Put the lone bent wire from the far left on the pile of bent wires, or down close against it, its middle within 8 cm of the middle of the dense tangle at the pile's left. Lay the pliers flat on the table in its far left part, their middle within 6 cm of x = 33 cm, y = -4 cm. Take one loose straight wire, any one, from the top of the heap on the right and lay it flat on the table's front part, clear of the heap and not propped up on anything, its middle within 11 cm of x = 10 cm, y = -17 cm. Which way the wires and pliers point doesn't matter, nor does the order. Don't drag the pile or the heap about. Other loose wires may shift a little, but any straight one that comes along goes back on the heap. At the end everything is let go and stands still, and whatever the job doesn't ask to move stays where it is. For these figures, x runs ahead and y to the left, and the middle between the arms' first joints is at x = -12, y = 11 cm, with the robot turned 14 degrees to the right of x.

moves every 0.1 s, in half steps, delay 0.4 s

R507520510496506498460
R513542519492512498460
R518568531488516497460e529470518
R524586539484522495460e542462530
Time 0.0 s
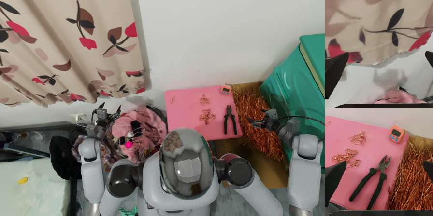C568 R616740338464559572590502543099e620710198 L420744355519529594598496481099e421752201

R524604539480524495460
R526606541480524495466
R527600545480524495481e558476569
R527600543480524495492e563464580
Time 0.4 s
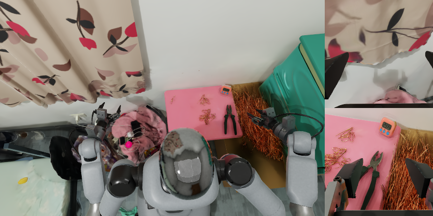C568 R620749343473564572594502533053e624708201 L420744355519529594598496481099e421752201

R526598535480522495500
R526592531482522495500
R520566527488516497500e536476570
R513546517492510498500e531460558
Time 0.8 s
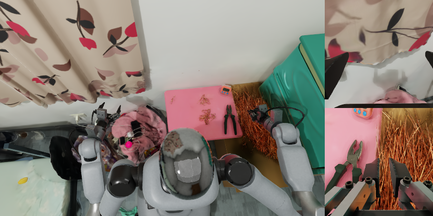C568 R626769353489574566599502514014e634705212 L420744355519529594598496481099e421752201

R512526505494504498500
R506512500
R502504498
hold
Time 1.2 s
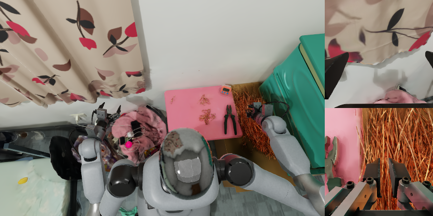C568 R630784359498580560600501502013e642702226 L420744355519529594598496481099e421752201

hold
R502514506
R503526514
R503530518
